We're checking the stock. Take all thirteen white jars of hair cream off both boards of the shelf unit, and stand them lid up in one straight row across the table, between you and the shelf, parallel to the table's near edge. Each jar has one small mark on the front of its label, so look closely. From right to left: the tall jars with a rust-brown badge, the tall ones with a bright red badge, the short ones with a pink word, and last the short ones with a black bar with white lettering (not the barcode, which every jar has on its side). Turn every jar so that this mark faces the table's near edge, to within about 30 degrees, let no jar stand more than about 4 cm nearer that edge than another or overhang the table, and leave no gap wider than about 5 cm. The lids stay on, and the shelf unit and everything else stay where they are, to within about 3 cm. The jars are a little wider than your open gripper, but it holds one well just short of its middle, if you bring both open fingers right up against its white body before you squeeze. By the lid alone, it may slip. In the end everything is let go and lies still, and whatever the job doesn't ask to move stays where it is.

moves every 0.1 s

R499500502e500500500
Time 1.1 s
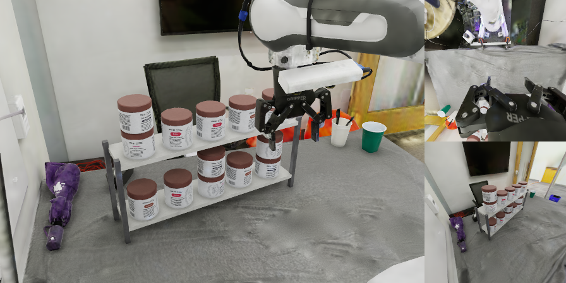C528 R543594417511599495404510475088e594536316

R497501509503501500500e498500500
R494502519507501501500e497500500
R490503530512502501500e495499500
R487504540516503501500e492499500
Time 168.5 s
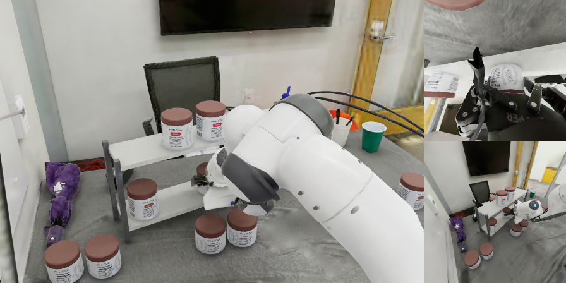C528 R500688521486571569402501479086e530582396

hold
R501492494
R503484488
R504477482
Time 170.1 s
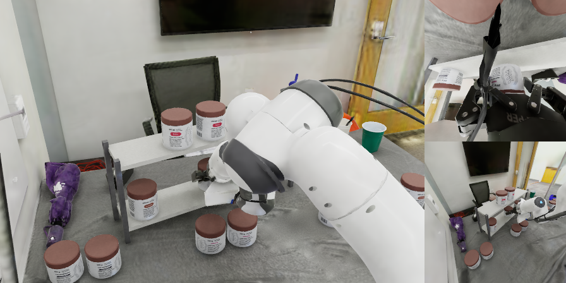C528 R501680515486571569402500480086e531573391

R501502502
R499501503
R498500504
R498500504
R499500504
R499500504
R499500504
R499501504
R499501504
R499501503
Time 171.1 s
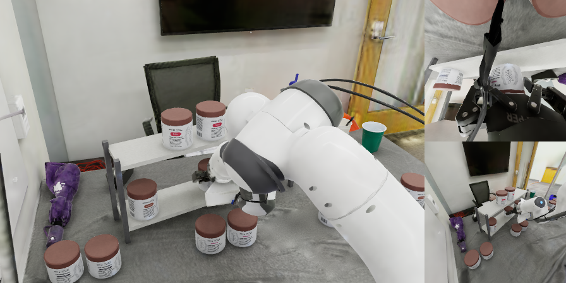C528 R501680515485571569402500479086e531573391

R500502503
R501502503
R501502502
R501501502
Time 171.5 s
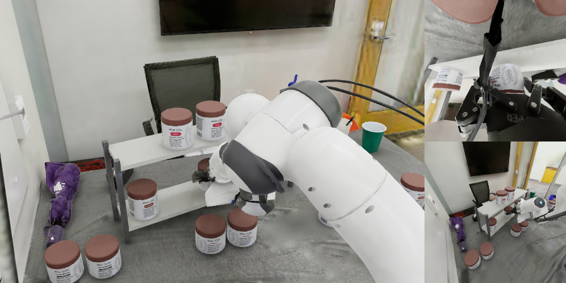C528 R501680515486571569402500479086e531573391

hold
hold
hold
R504500485
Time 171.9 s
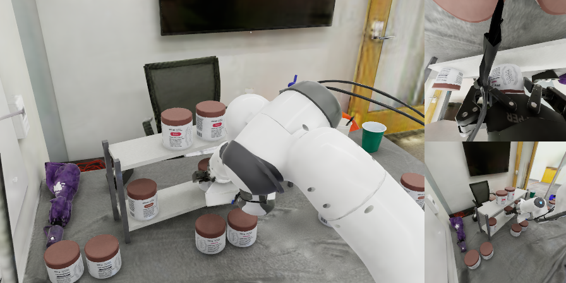C528 R501680515485570570402500479086e530574390

R508500470
R512501460
R512501448498503499490
R511501442498505499490
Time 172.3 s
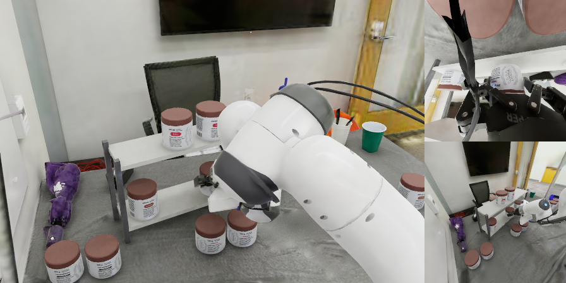C528 R503680508485570570402500478086e526574384

R510499443498506499490
R503496442498510500490
R498494443498514501490
R496494449498516500490
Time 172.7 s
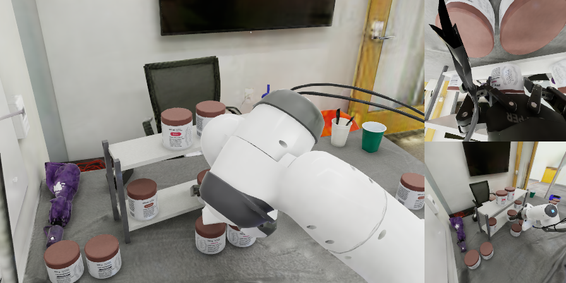C528 R501680495489569571401500485086e520572370

R490492452498520500490
R485491455498523500490
R491492465497519500490
R487491467497520500490
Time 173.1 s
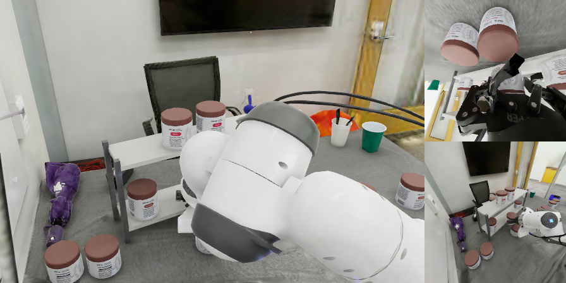C528 R493678484501569573400500502086e517571355

R485490471497523500490
R478489473497526500490
R470488471497527500490
R466495468497527500490
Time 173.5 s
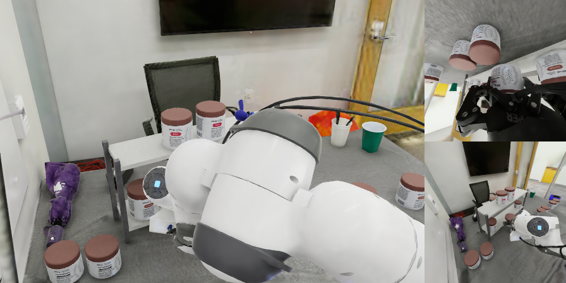C528 R484675478518569570403499525086e516570347

R466502467497527500490e493512486
R479505475498520499490
R486516479499517498490
R492527480500517497490
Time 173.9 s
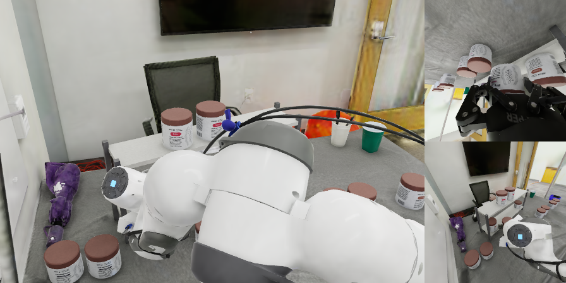C528 R474676470529571564409498542086e515574343

R495531480500516497490
R497538481500513497490
R501543484500509497490
R506543487499508497490
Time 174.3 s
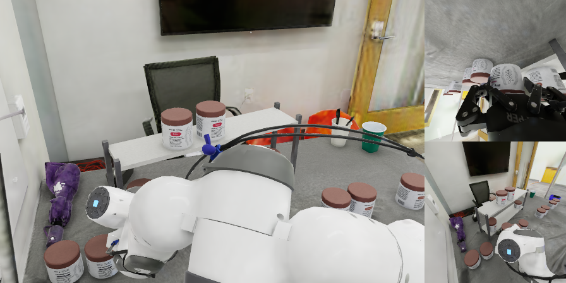C528 R471687464534571561414498550086e511582342

R510543489499506497490
R511541491499505497490
R510534494500505498490
R508528496500504499490
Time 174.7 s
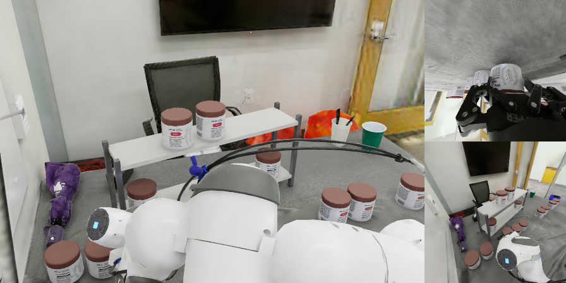C528 R473699461537571560415500553086e508589342

R506520498500503499490
R506514499
R506508499499503499490
R506505499499503499490
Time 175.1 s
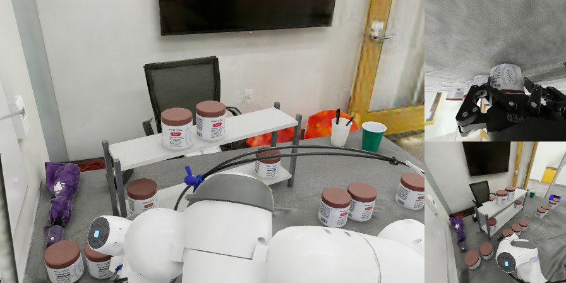C528 R472703461537570561415500552086e507592343

R506503498499503500490
R507503497499503499490
R507503497499503499514
R507503497499503499500
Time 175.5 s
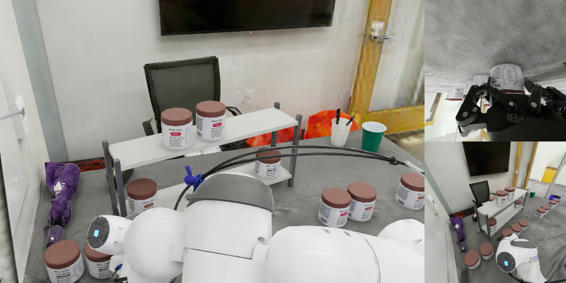C528 R472703462537570561415499553087e507592343

R507503497499503499500
R507503496498503499500
R506503496
R505503495
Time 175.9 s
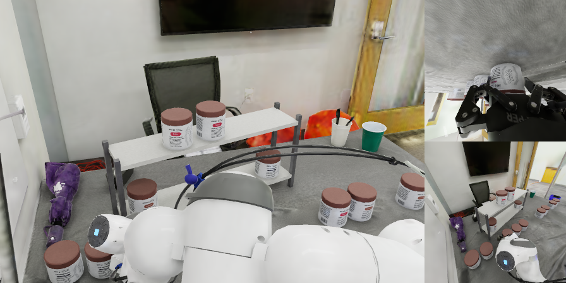C528 R473703462538570560416499554088e507592344

R504502495
R503501496
R502500497
R501499498
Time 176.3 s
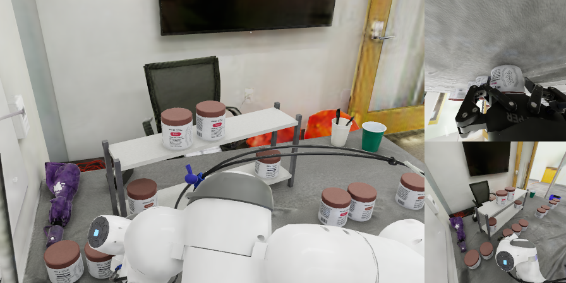C528 R474704461539570559417501555088e507592344

R498494494
R496491491
R492482486
R489474483
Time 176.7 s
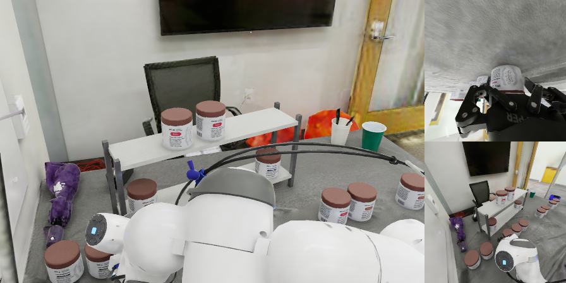C528 R473703459540572557417501556088e508590343

R488462481
R489452481
R491445483502498499500
R494443483502498499500
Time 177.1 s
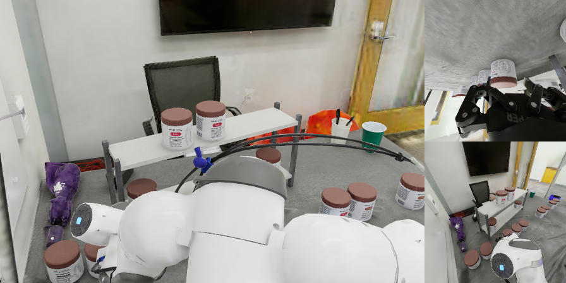C528 R468691454540572557417501556088e510583340

R496443483
R497444483
R500460487
R502476491501497499500
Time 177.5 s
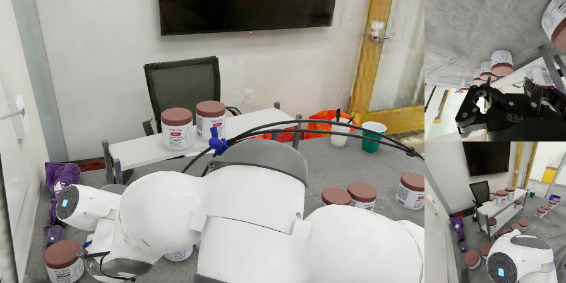C528 R465677450539572558418499557088e514575336

R504489496501497498500
R505495499501497498500e503496494
R504495500501497498500e502497495
R502495499501497498500
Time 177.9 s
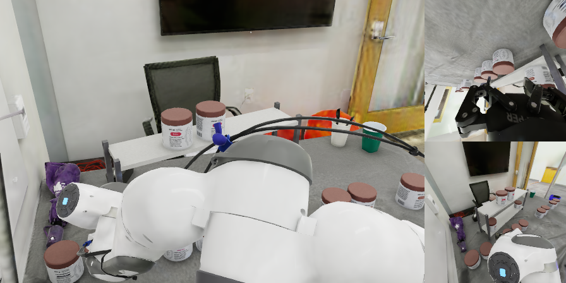C528 R466676450540571558418500557088e515574336

R500495498501497499500
R499496498
R499497499
hold
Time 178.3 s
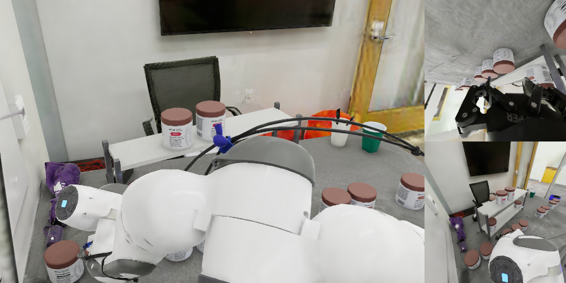C528 R467675449540570559417501555088e515574334

R499500502
R499500503
R499501502
hold
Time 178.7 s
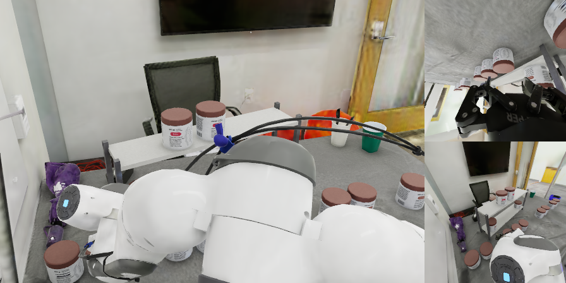C528 R467675449539570559416501555088e516573334

hold
hold
R500480503
R500460506499499501500
R501443512497499502500
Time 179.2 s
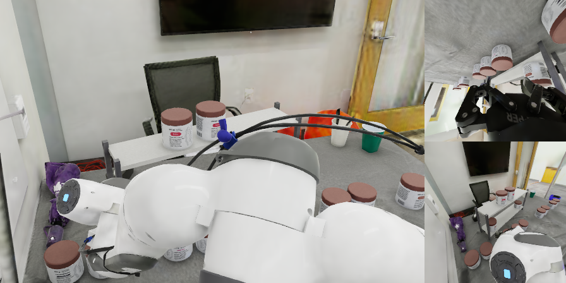C528 R466669452538570561415499553088e517571335

R503434515495498502500
R507435519493498502500
R508438523492497503500
R508442526491497503500
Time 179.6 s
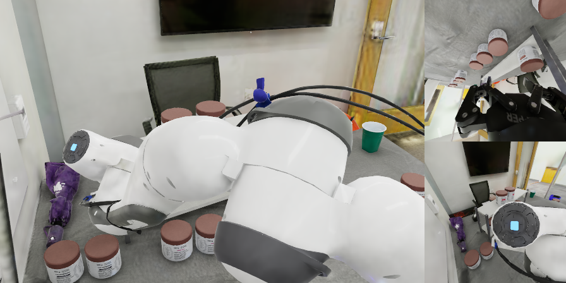C528 R467650459533574559413499550088e523561339

R507444529491497503500
R504443531491497503500
R502441532492496503500
R500441532492496502500
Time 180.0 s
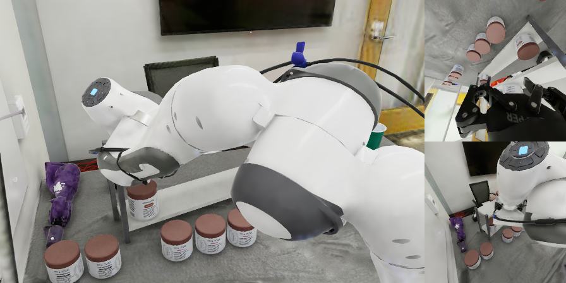C528 R470633471527579555411499546088e530553347

R499442532492496502500
R496445533491496502500
R492449533490496503500
R487457538491496503500
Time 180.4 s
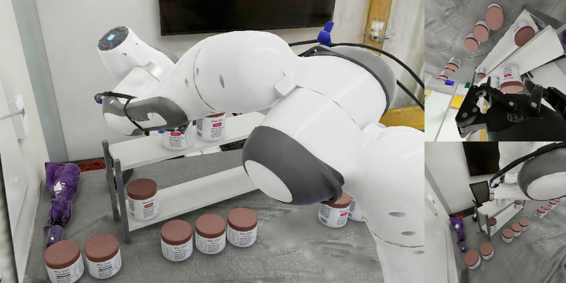C528 R473614483522583551409499542088e535550357

R482464543492497502500
R481481530494498501500
R481496517496499499500
R480510504497499498500
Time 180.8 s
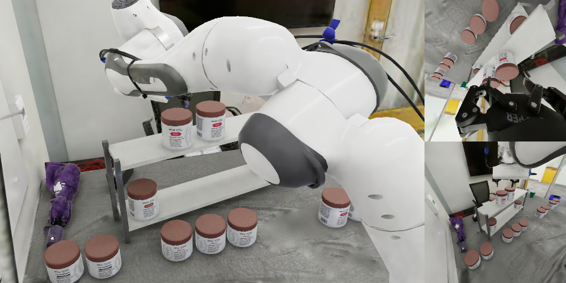C528 R473604493518586548408497539088e535552366

R479516496497500497500
R481516495497500498500
R484514496497500498500
R487509499
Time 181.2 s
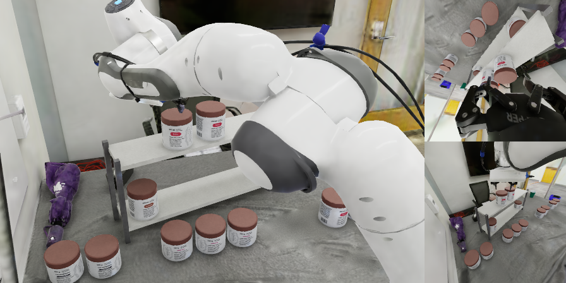C528 R471607492519587546408500539088e533555367

R490504501
R493500501
R496498501
R499497500
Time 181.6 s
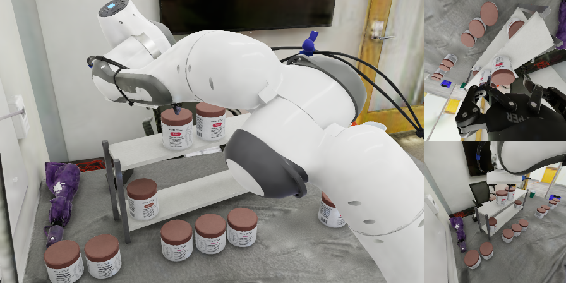C528 R468608492521587546408501539088e530557368

R501497499
R501499499
R501500498
R501500498
R501500498
R501500498
R501500498
R501500498
R501500498
R503515501500500501492
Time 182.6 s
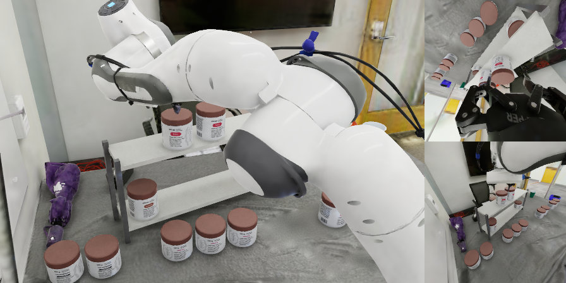C528 R468608493520586546408501539088e530557368

R504529505500500501492
R504539508500500501494
R504545512501500501506
R504548516502500501506
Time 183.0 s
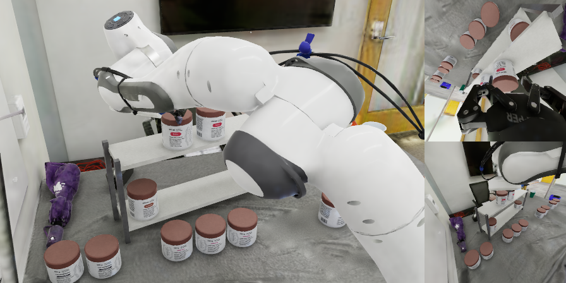C528 R470617494521587544408502539083e530558368

R504546519502500501506
R506538524
R508529530
R508518530503500500500
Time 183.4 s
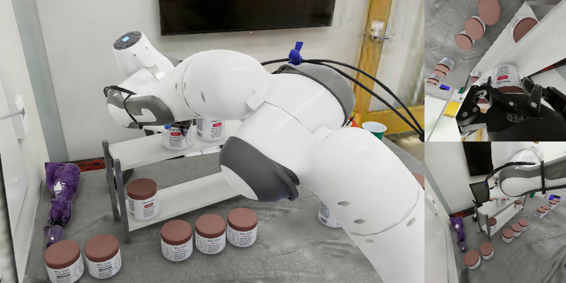C528 R473628498521588543408502540086e528561371

R507511530503499500500
R502505522503499500500
R499503517503499500500
R498503514503499500500
